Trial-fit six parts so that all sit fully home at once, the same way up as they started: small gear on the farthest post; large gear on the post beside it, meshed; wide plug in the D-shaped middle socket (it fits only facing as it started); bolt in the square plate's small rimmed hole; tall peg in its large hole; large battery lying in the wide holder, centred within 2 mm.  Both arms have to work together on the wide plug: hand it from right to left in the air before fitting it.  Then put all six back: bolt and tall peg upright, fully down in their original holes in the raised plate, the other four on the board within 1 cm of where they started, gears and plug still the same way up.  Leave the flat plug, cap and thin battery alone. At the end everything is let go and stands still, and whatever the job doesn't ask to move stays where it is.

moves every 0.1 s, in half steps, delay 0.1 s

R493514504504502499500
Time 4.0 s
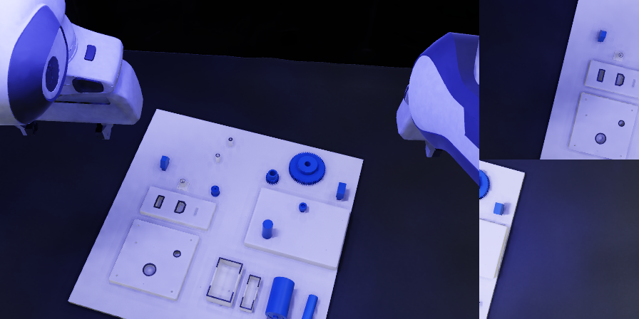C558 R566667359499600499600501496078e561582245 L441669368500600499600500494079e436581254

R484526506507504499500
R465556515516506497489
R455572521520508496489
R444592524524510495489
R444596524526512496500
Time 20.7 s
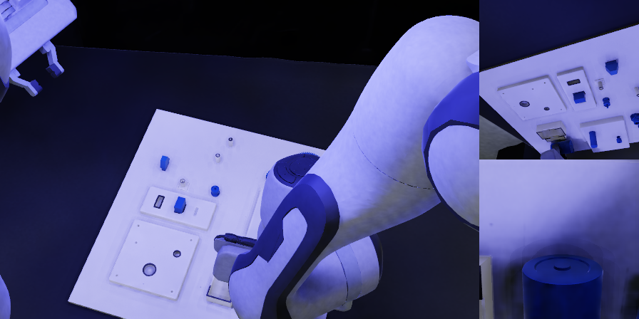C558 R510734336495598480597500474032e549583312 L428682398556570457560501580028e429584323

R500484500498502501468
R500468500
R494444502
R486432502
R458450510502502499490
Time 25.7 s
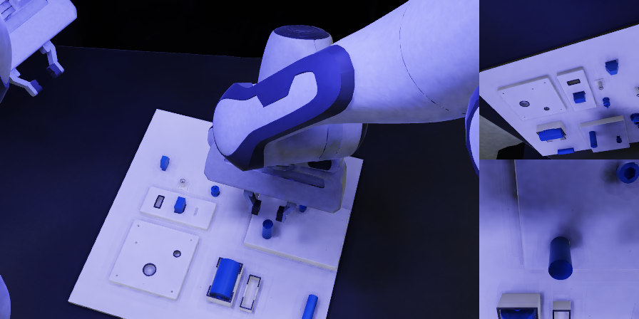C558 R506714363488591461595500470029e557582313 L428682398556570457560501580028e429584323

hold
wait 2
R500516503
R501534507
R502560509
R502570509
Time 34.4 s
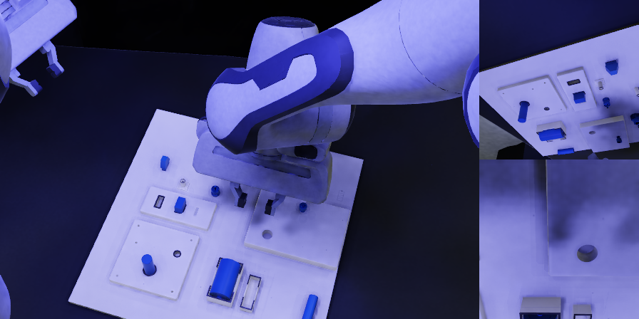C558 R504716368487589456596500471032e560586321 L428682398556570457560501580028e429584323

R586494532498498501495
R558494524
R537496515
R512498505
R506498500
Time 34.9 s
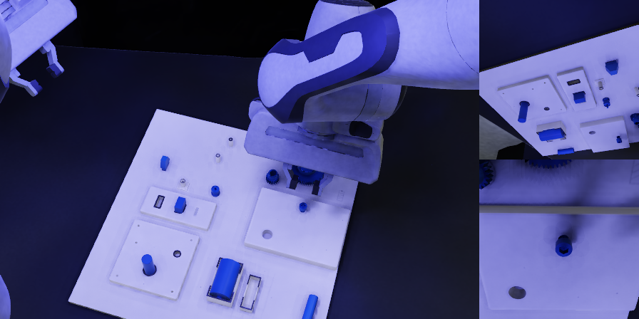C558 R520715374486588455596500471025e564585320 L428682398556570457560501580028e429584323

hold
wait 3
R501514502
R500530503
R501560507
R501576510
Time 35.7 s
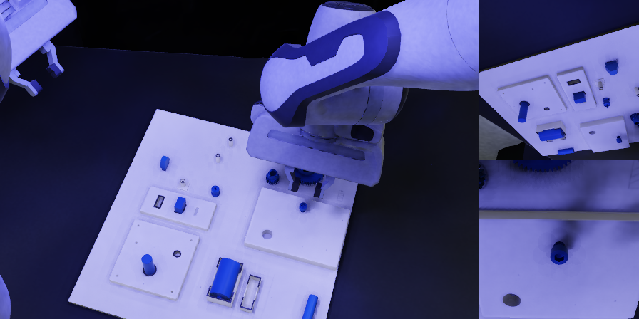C558 R521718374486588455596500471025e565587322 L428682398556570457560501580028e429584323

R501570507
R500556506
R498532504499500498494
R498522504499502498494
R500512503
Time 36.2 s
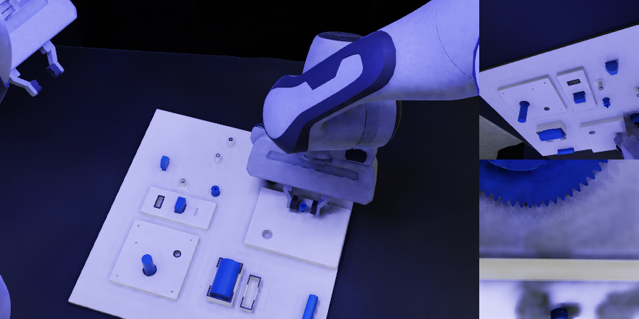C558 R521732375486588454596500471019e567595333 L428682398556570457560501580028e429584323

R501504502502500499506
hold
hold
hold
hold
R500502500500500500491
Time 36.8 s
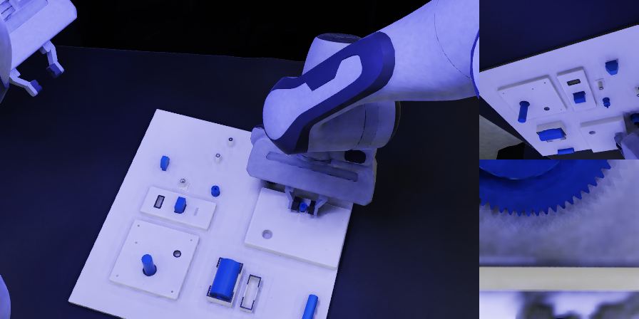C558 R521733375486588455596500471018e567596334 L428682398556570457560501580028e429584323

R500502500500500500491
hold
hold
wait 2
R500490500500500500488
R500478497500500500488
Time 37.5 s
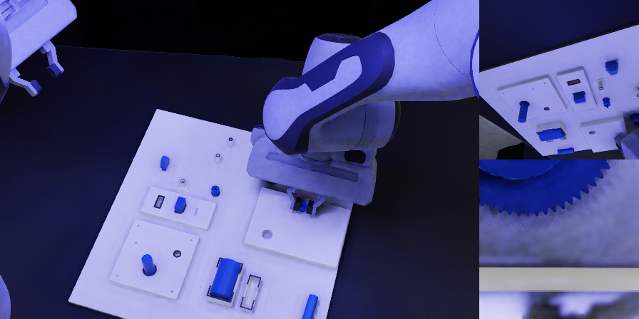C558 R521733375486588455596500471012e567596334 L428682398556570457560501580028e429584323

R497456497500500500488
R496440495499500498490
R474452488496500495490
R455468481496500493490
R425488472495500491490
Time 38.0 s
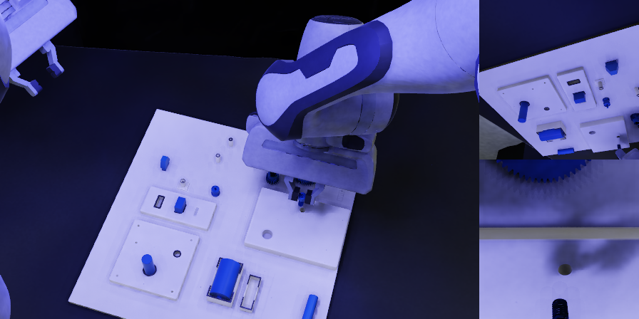C558 R518723374489588454596497471012e564590327 L428682398556570457560501580028e429584323

R414494468496500490490
R405498463495500488490
R399500463495500488490
R398498464494500487490
R397496467494500487490
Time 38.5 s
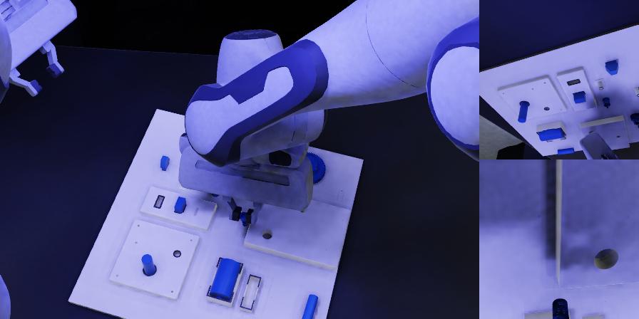C558 R494723364498587451595486471012e554593329 L428682398556570457560501580028e429584323

R406498468495500488490
R413498470496500490490
R433510481496500490490
R445522492496500490490
R474532501498500494490
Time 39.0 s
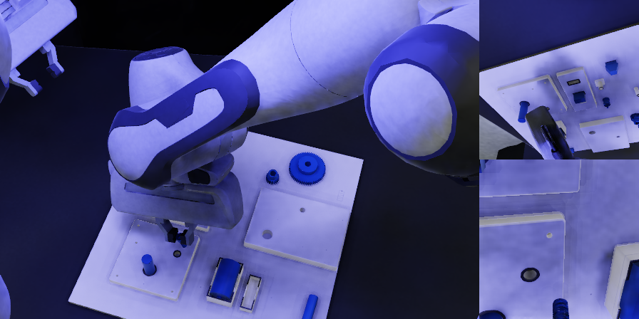C558 R472724357506586449593476472012e543599333 L428682398556570457560501580028e429584323

R491528502
R503510503
hold
hold
hold
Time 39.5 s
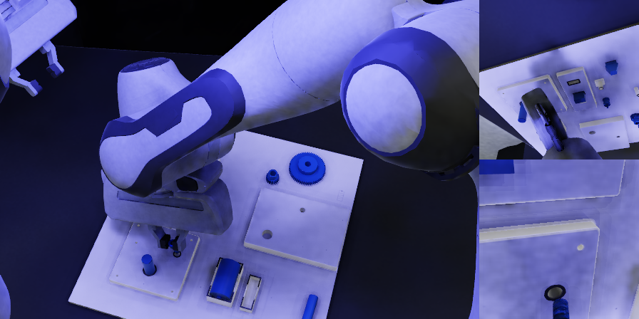C558 R470729357508585448592474472012e540603337 L428682398556570457560501580028e429584323

hold
hold
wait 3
R502506499
R502512499
R502514499
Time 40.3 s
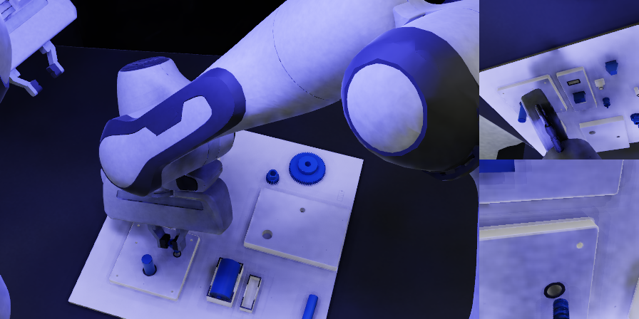C558 R470729357508585448592474472012e540603337 L428682398556570457560501580028e429584323

R498514501
R498512501
R496510501
R496508501
R494504502
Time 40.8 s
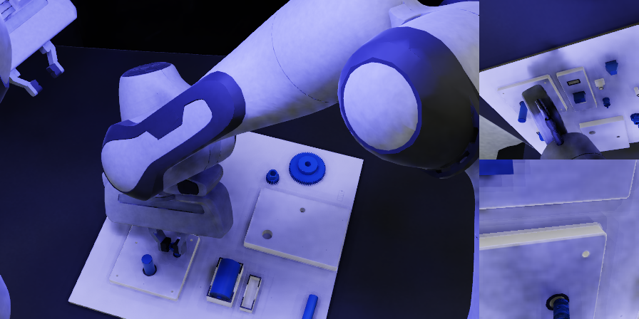C558 R470731357508585448593474472012e540604338 L428682398556570457560501580028e429584323

R494504502
R498506501502500509490
R502506499506500519490
R504506499509502529490
R506506498511502531490
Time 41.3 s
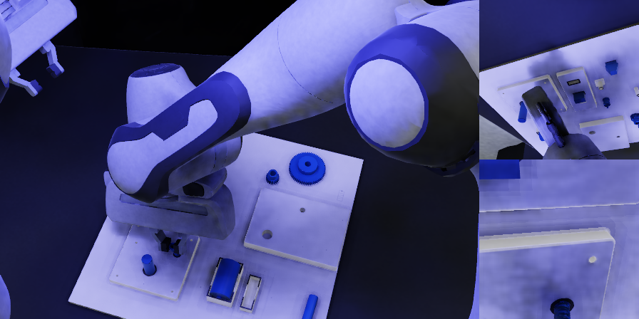C558 R470732357501586450595483472012e542604338 L428682398556570457560501580028e429584323

R504510499508502525490
R504512499506502519490
R502508499502500509490
R502504499
hold
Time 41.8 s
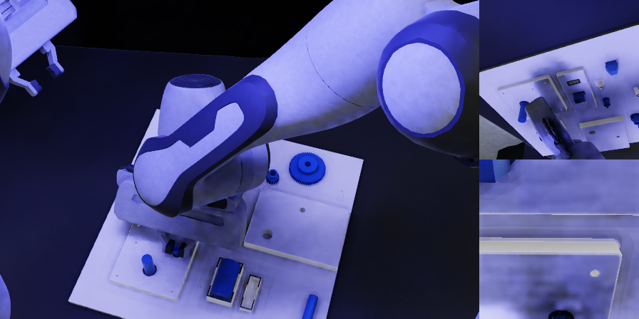C558 R471733356486588454596500471012e548602338 L428682398556570457560501580028e429584323

hold
R500502500500500500509
R500500500
R500500500500500500516
R500500500500500500516
R500482500500500500511
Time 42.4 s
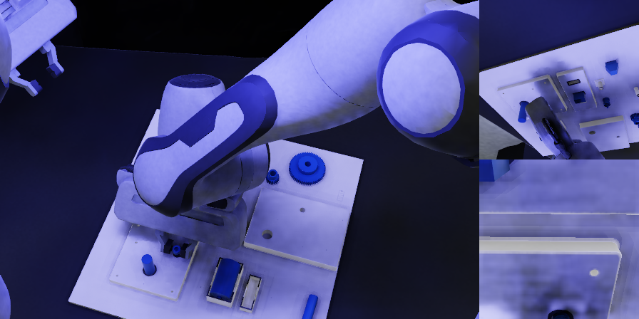C558 R471733356486588454596500471023e548602338 L428682398556570457560501580028e429584323

R500466500
R508440506509500498500
R515428511517500496500
R539446527522502494500
R557472541520502493500
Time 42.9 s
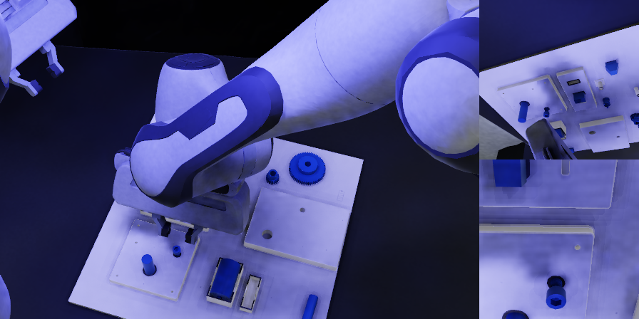C558 R473722359489592462596500472028e549594330 L428682398556570457560501580028e429584323

R580494565523502493500
R588496574528500492500
R588488572529500491500
R589488569529500491500
R583492568526500493500
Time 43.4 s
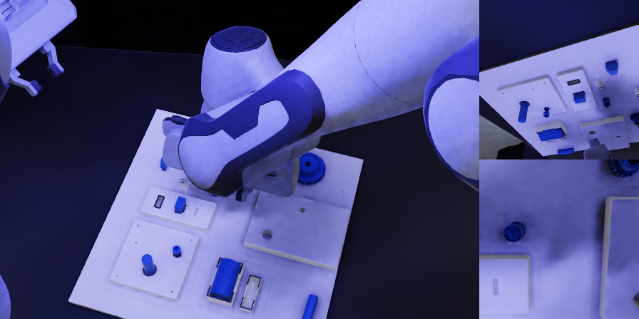C558 R494718376495599484596500471028e552587321 L428682398556570457560501580028e429584323

R578494562523500493500
R552496542516500494500
R534496526512500495500
R511498509506500498500
R503498503
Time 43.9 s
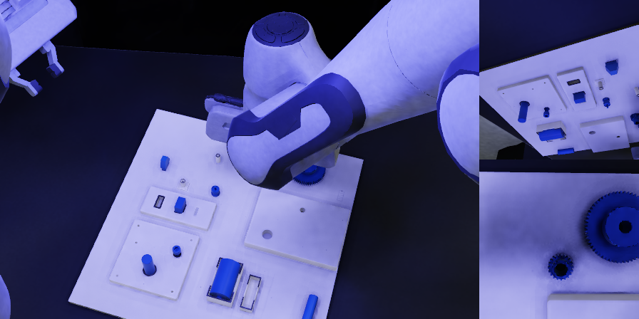C558 R508717388500600499596499471028e555585319 L428682398556570457560501580028e429584323

hold
hold
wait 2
R502514506
R505528512
R507558523
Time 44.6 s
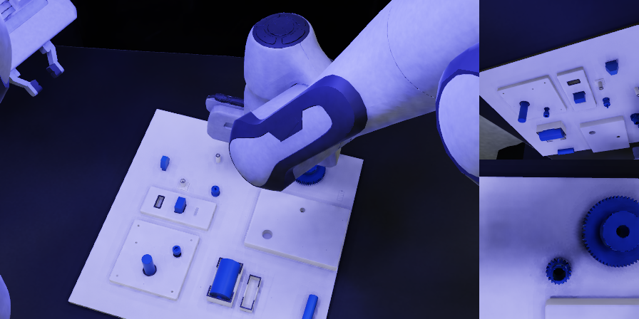C558 R509718389501600500596499471028e555586320 L428682398556570457560501580028e429584323

R506574532
R503570521
R498556510
R496532501501500502495
R497522503501500502495
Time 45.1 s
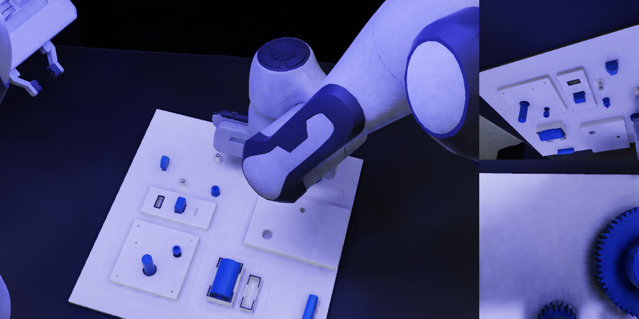C558 R510733393500600499596500471026e554595332 L428682398556570457560501580028e429584323

R503512503
R501504502
hold
hold
hold
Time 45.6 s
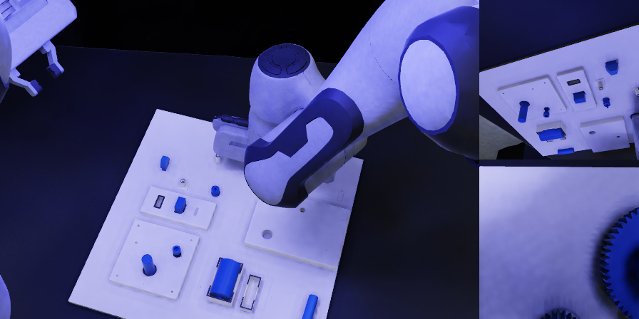C558 R510735393500600500596500471021e553596334 L428682398556570457560501580028e429584323

hold
R500500500500500500491
R500500500500500500491
R500500500500500500495
hold
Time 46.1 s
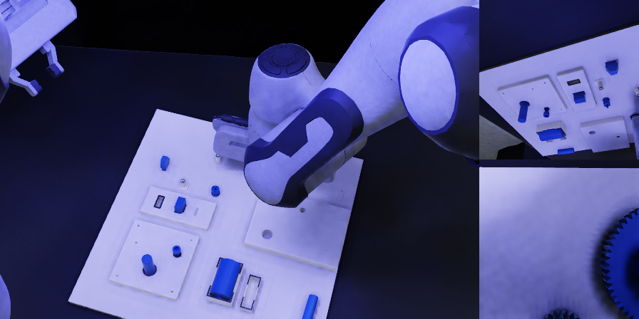C558 R510735393500600500596500471015e553596333 L428682398556570457560501580028e429584323

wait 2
R500484500500500500485
R500466500500500500485
R492444507499500498485
R484436512
R461460534
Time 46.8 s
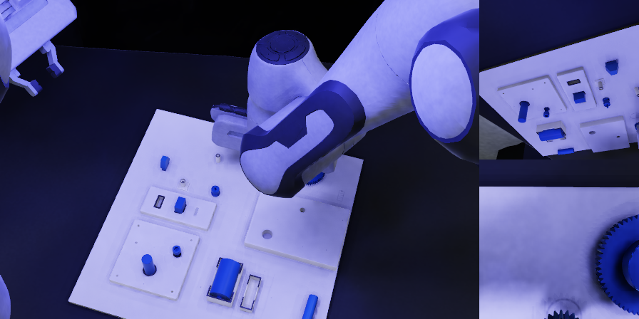C558 R509727394500600500596500471015e554594331 L428682398556570457560501580028e429584323

R445486550
R437506562
R439506561
R453512549
R463526537
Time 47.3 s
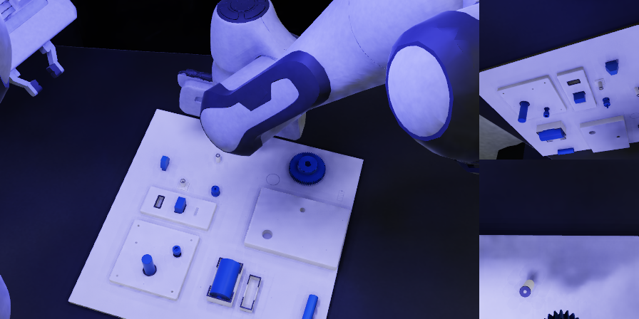C558 R495724407500600500596500471015e550598335 L428682398556570457560501580028e429584323

R483536517
R495532507
R500516500
R498506501
hold
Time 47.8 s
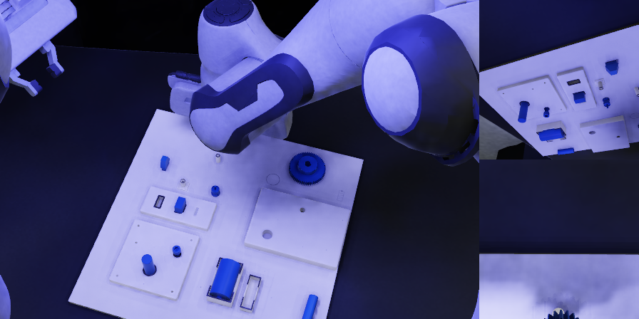C558 R492730410500600500596500471015e547604340 L428682398556570457560501580028e429584323

hold
hold
hold
R499506498
R499510498
R500514500
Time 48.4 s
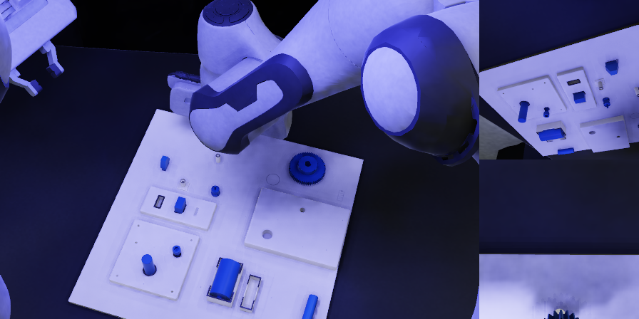C558 R492731410500600499596499471015e547604340 L428682398556570457560501580028e429584323

R500514503
R501516502
R500516500
R498514501
R498512501
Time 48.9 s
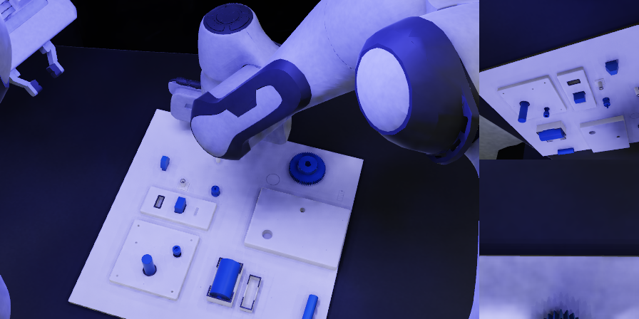C558 R492734410500600499596500471015e546606341 L428682398556570457560501580028e429584323

R498508501
hold
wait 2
R500502500501500502509
hold
R500500500500500500517
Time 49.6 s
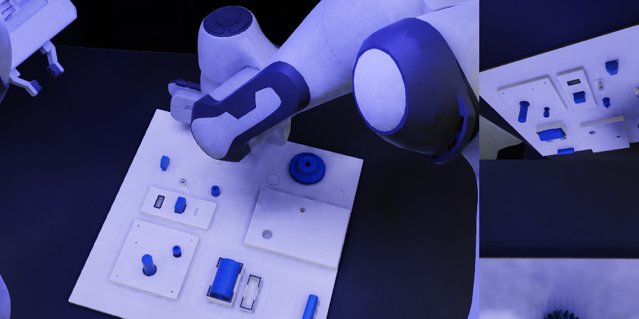C558 R492735411500600500596500471015e546607342 L428682398556570457560501580028e429584323

R502500499500500500517
R502484499499500498511
R500466500
R515446490
R529438478
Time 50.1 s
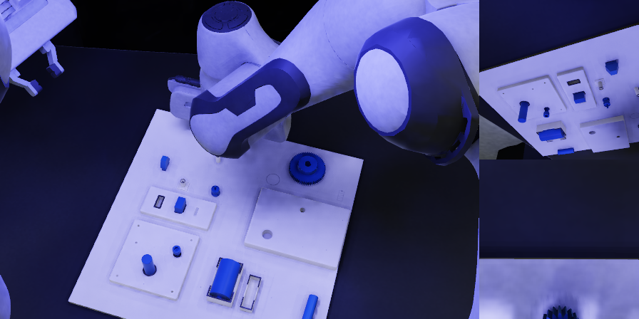C558 R492732411501600500596499471031e547605340 L428682398556570457560501580028e429584323

R557452462498500501508
R569466451500500503508
R582476442500500503510
R588470437500498503505
R582468442500498500508
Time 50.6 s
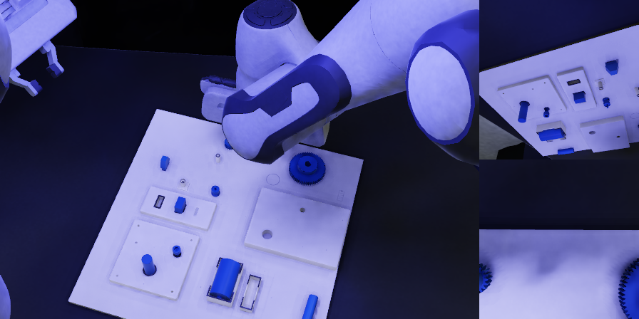C558 R508722400501600499596499471041e554592329 L428682398556570457560501580028e429584323

R572470448501500502506
R548482464500500503506
R533488474
R514494488
R503496495
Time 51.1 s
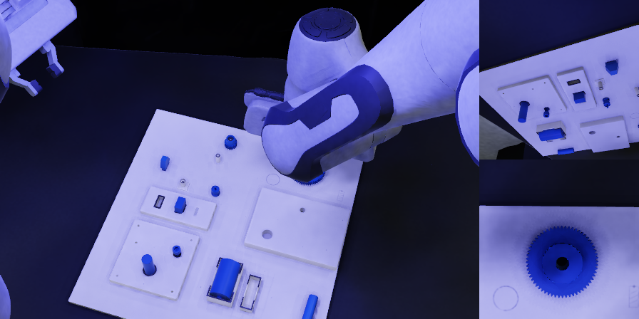C558 R523717391500600500596500471047e558584318 L428682398556570457560501580028e429584323

hold
hold
hold
R502510509
R506524516
R510554533
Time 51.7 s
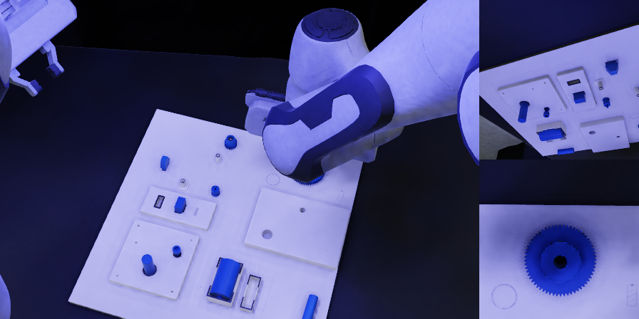C558 R523718391499600499596500471047e559585319 L428682398556570457560501580028e429584323

R514574544
R506574532
R500560516
R497534503503500497493
R498522501502500499493
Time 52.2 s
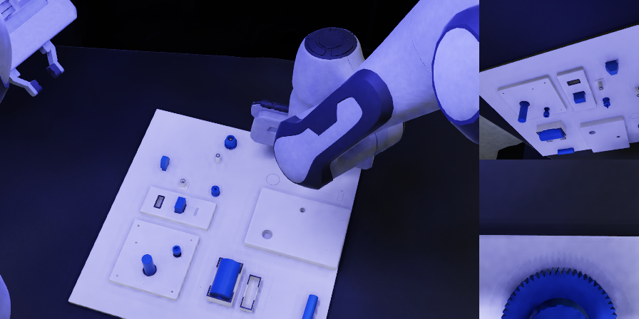C558 R525733397499600499596501471046e559594332 L428682398556570457560501580028e429584323

R503510503502500499494
R503506503500500500505
hold
hold
hold
R500500500500500500490
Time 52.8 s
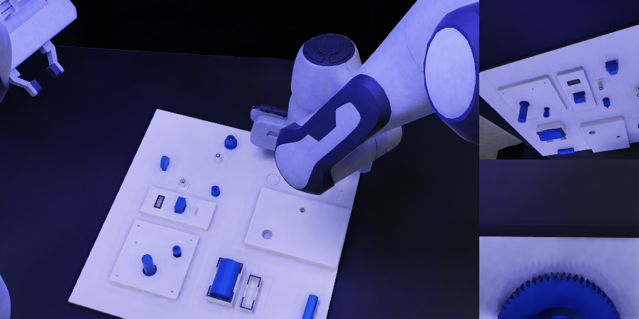C558 R525735398500600500596500471039e559596334 L428682398556570457560501580028e429584323

R500500500500500500490
hold
hold
hold
R500482500500500500467
R500466500
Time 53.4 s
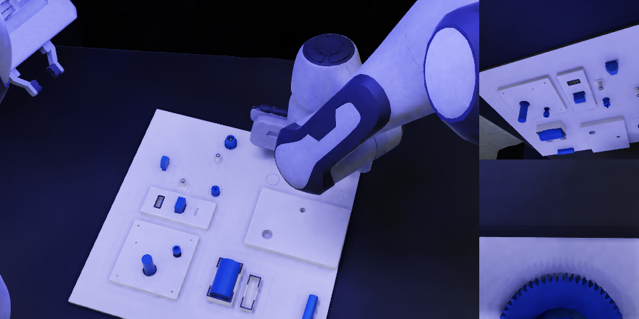C558 R525735398499600500596501471033e558595333 L428682398556570457560501580028e429584323

R489442499
R476434497499502498490
R443456502
R423484506499504498490
R397504512
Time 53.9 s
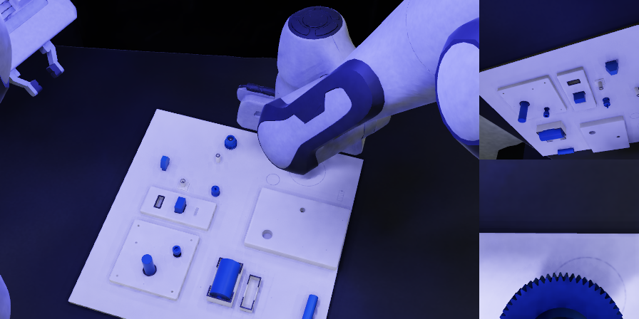C558 R517723398500600500595500470033e557590327 L428682398556570457560501580028e429584323

R388504515500504500490
R398498517
R410500512499504498490
R435514511
R450526512
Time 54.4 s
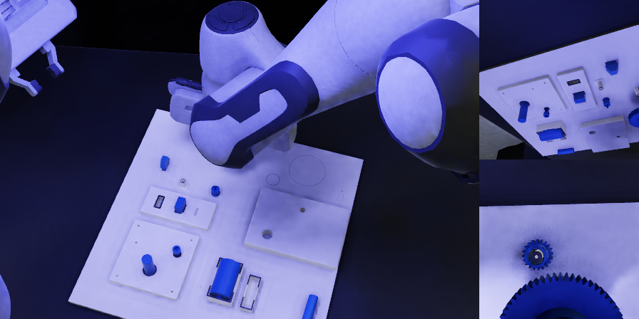C558 R491724401500600500595500467033e547596332 L428682398556570457560501580028e429584323

R476534505
R493532504
R504516502
hold
hold
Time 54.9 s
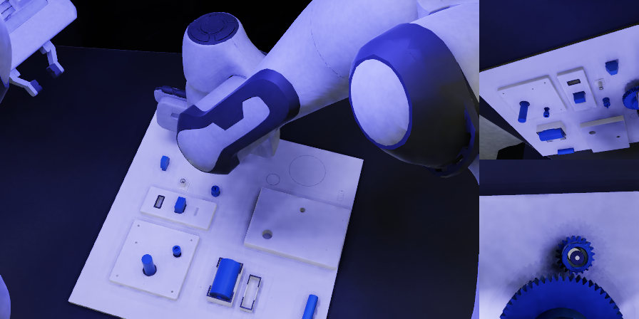C558 R487730402500600499594500467033e544602337 L428682398556570457560501580028e429584323

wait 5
R500504500
R500510500
R500516500
R498518501
R498518501
R500516500
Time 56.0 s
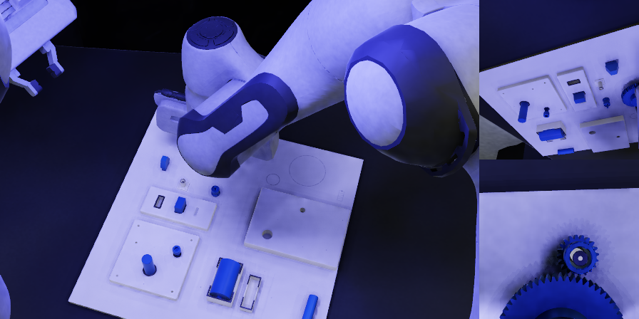C558 R487732402500600500594500467033e543603337 L428682398556570457560501580028e429584323

R500516500
R500516500
R500512500
R500506500
hold
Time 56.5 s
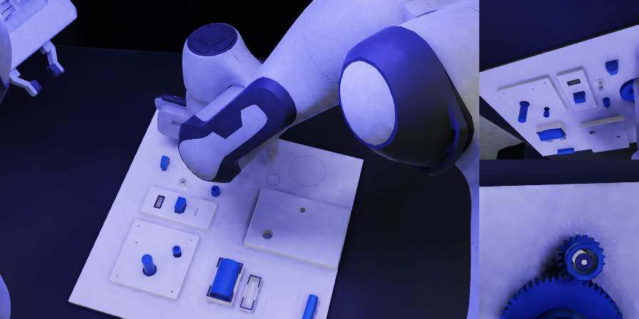C558 R487735402500600500594500467033e542604339 L428682398556570457560501580028e429584323

hold
R500500500500502500509
hold
R500500500500500500517
R500500500500500500517
R500482500500500500511
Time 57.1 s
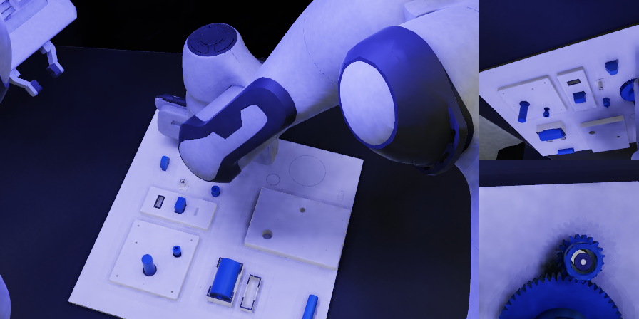C558 R487735402500600500594500466044e542604338 L428682398556570457560501580028e429584323

R500464500
R498436494494498502500
R497422487485498505500
R484436463482498507496
R473460441484498506500
